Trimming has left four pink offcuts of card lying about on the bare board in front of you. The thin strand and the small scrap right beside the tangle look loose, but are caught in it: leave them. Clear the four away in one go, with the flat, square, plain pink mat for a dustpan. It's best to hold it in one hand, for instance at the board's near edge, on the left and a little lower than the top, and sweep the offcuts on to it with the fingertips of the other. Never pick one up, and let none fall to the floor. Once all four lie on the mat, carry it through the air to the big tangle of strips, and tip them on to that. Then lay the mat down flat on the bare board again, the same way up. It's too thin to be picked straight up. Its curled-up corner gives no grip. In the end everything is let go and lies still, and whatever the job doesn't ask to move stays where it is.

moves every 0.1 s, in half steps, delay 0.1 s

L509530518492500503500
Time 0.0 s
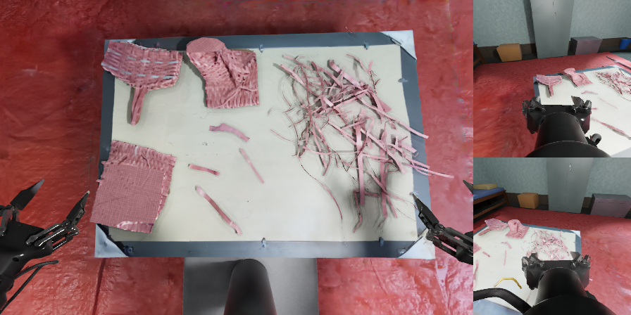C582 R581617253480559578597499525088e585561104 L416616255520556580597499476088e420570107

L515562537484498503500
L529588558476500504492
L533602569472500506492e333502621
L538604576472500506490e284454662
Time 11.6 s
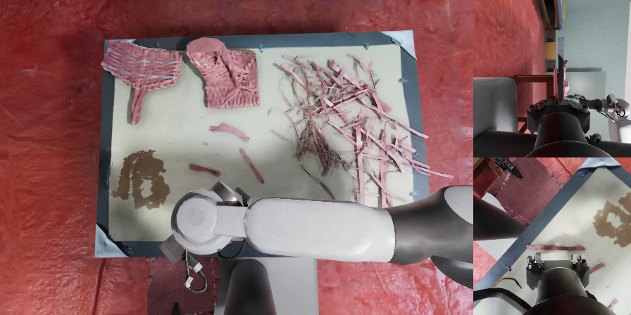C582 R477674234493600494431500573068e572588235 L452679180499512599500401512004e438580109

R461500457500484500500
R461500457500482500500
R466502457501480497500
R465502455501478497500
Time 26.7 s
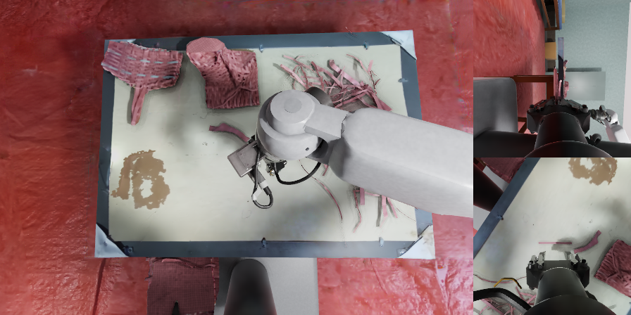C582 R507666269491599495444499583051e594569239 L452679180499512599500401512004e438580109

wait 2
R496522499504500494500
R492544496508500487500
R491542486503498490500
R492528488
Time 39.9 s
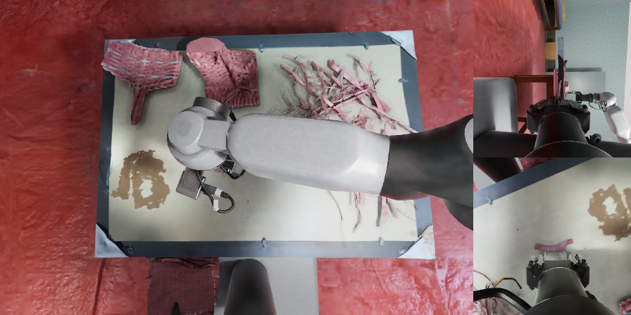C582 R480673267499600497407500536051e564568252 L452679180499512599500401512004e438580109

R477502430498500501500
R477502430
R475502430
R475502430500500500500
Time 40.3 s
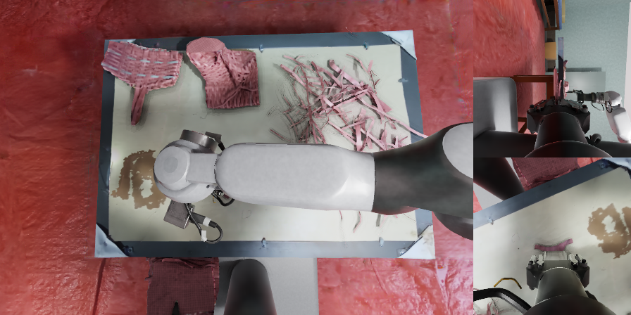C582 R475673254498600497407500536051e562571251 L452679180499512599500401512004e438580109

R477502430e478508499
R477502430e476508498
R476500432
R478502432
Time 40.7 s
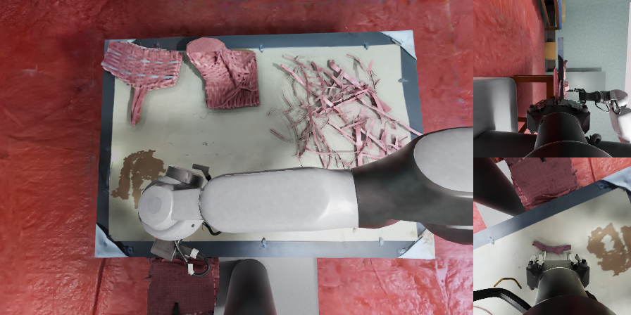C582 R470673241498600498407499537051e557573251 L452679180499512599500401512004e438580109

R478502433498500501500
R478502438
R479502442496500499500
R480500439492500501500
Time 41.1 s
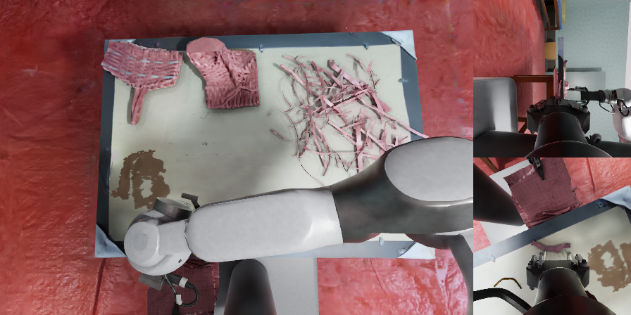C582 R465673229498600497407499537051e553576248 L452679180499512599500401512004e438580109

R481502441491502503500e494532477
R480502439489500504500e497534473
R478500440489500504500
R478500440489500504500
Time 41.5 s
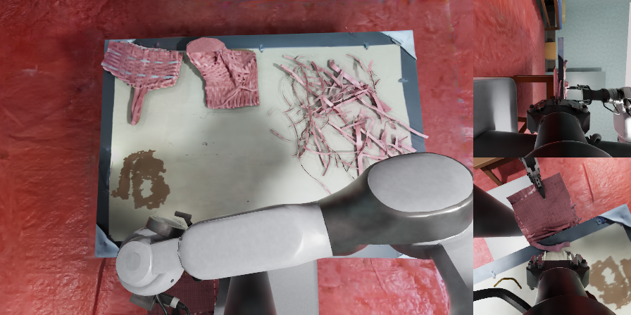C582 R461673218496599491407499538051e551581245 L452679180499512599500401512004e438580109

R478500440487500505500
R478500440485500505500
R478500444483502506500
R479500448481502507500e506532470
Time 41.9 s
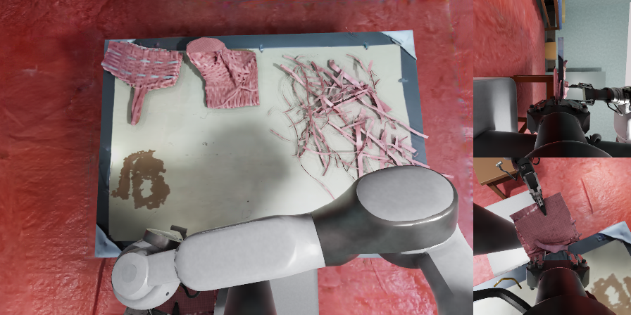C582 R457673208493598483407500538051e549585242 L452679180499512599500401512004e438580109

R503478478481502507500e533516484
R525456506483504506500
R565454534495512504505
R600460543502518499505
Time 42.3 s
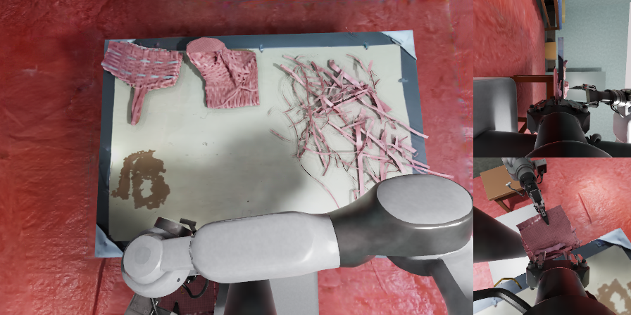C582 R459668204487595471409500541051e558587239 L452679180499512599500401512004e438580109

R619466542503518497500
R615462544504518499500
R617462543504518499500
R615462544504518499500e625436475
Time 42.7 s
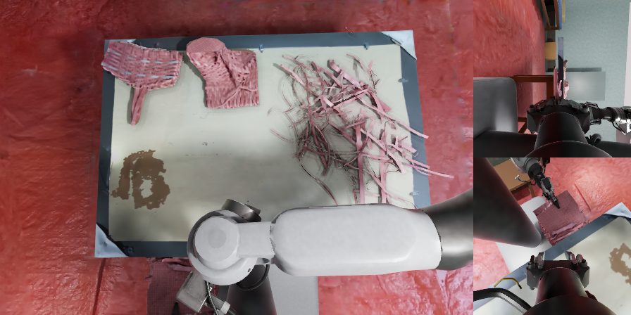C582 R480662213486596475414501551055e581581238 L452679180499512599500401512004e438580109

R615462544506520498500e619432466
R616462546506520498500
R598468535504516499505
R577476532504512499505
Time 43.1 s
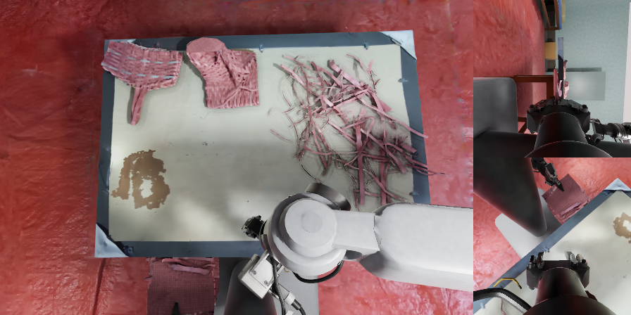C582 R507655224484597481424500564056e607567230 L452679180499512599500401512004e438580109

R539486514
R510494505
R497498497
hold
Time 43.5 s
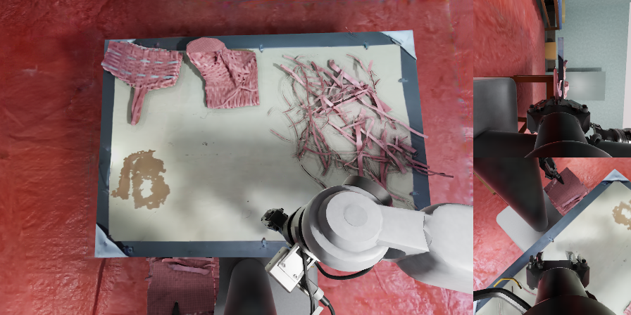C582 R515652227484597483426500567060e615562224 L452679180499512599500401512004e438580108

hold
R528492496501502502500 L500496481497500499496
R557488494501504502500 L499492460496500499496
R580486491498506501500 L498490441493500498496
R581482488 L499490437491500499496
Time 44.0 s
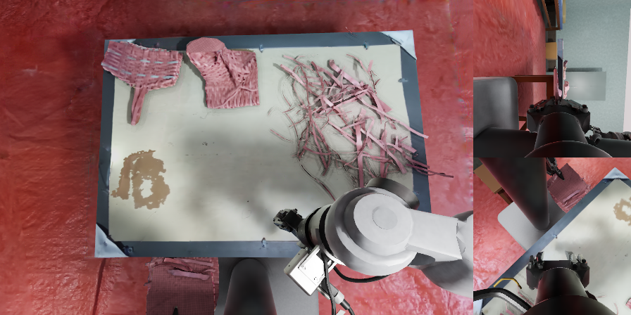C582 R522651226482597483427499569060e621557218 L451678175499514599500401514004e438578107

R586482491499506498500 L497484437492500501496
R584482491500506500500 L496478442494500500496e500464477
R584482491500506500500 L496452465502500499496e531452468
R587482492 L495430485511500500496
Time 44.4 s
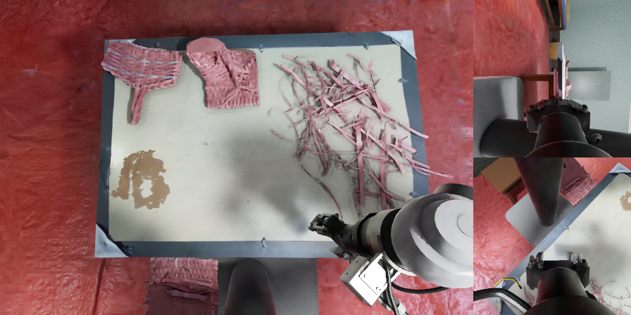C582 R540647224482597483430499571060e632545203 L452674164501518598500402518004e439571102

R585482493500506500500 L483424525518502502496
R585482495500506500500 L475430556522504503496
R587482492500506500500 L492446592520512501496e456494501
R587482494500506500500 L510460607515518499496e434500506
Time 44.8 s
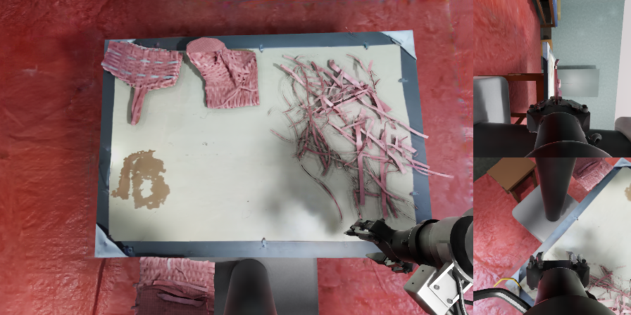C582 R557643223481597483432499573060e637533186 L450660171504508600500400508004e444564098

R588484496500506500500 L524468621509522497496
R589484498499508498500 L531472629508522497496
R582486496499508498500 L533470633508522497496
R573488497 L531470633508522497496e429526532
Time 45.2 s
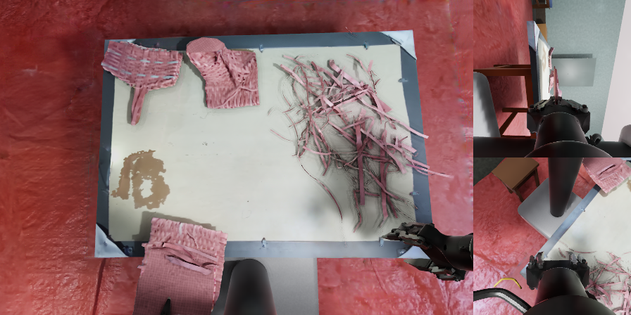C582 R574640221480597484435499576060e638522173 L454656194519503598500400503004e432565100

R542494500 L531470633508524499496e427534539
R515498501e497484499 L534472630506524500496
Re499490504 L534472630506522498496
R502500495 L533470628508524497496
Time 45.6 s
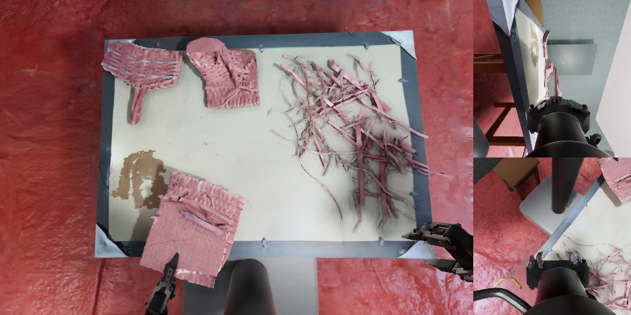C582 R581638221480597484436499577060e637518168 L460652220535501594500400501004e420572108

R503500497 L560476608504530501496
L587484584501534502496
L601486568500536500496
L601486568501536502496
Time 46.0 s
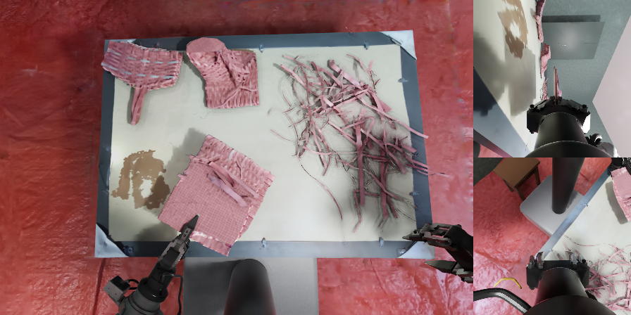C582 R581638221480597484436499577060e637518168 L474649240554501584500400501004e413582119

L600486571501536502496e497558569
L601486570501536502496e502562578
L598486571501534502496
L599488569501534502497
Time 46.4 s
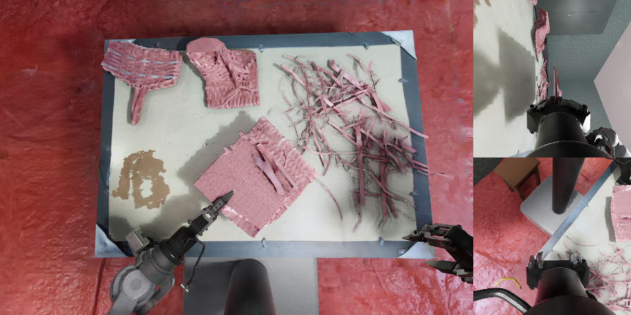C582 R581638221480597484436499577060e637517168 L494648253574503567502400502004e411593134

L594492566499532503497
L591490565499532503497e492544626
L571470551490520519497e477516585
L553454534483510536497
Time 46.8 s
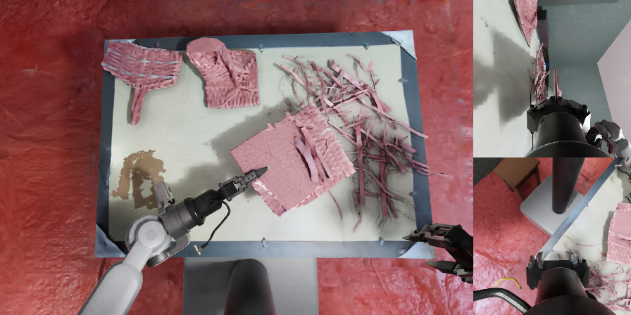C582 R582638221480597484436499577060e637517168 L512647266587509549508400505004e412603154

L554420519482504538497
L552410526483502540497e502514559
L550408527481500541497e510520598
L553408524481504543497
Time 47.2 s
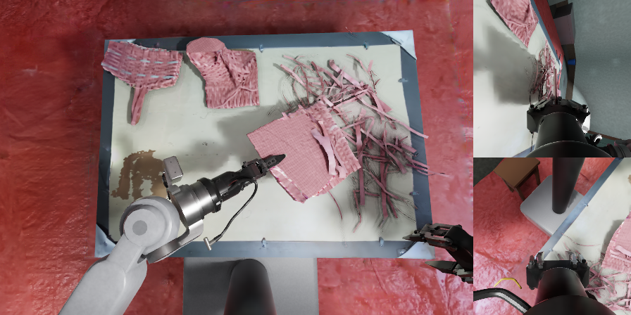C582 R582638221480597484436499577060e637517168 L521639271579543543537410522004e412605164

L551420518485504535497
L545426520490502527497e557518624
L526458512496502512497e526504573
L512482504
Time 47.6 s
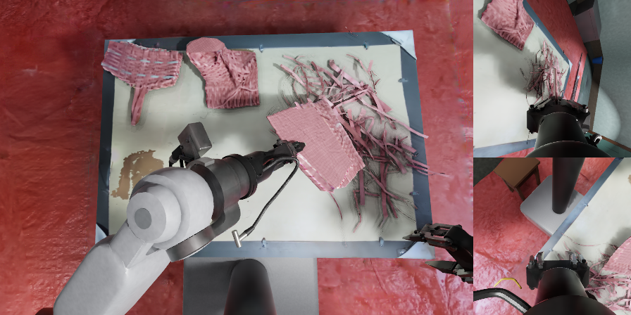C582 R582638221480597484436499577060e637517168 L528626274567565536557424531004e420609185

hold
hold
hold
hold
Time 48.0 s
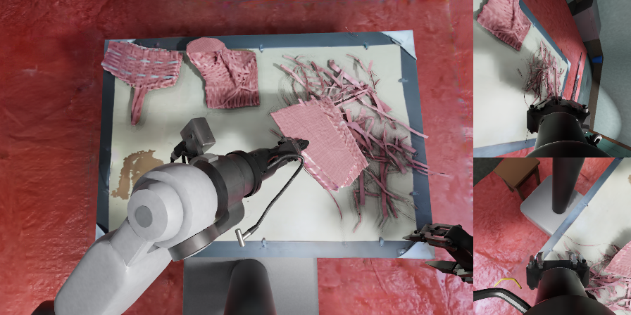C582 R582638221480597484436499577060e637517168 L529625274567565536558424531004e420609185

hold
L477512489507496489497
L453524476515492476497
L419550457519486470497
L407554448521482463497
L396564435518480468497
